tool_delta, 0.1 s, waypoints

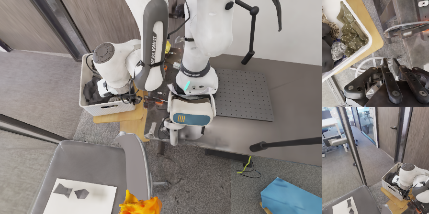R -139 672 318, 7 100 3, 89 -5 -45, 18. Camera 935, 0 92 40, 100 0 0

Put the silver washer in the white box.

R526462492499502518483
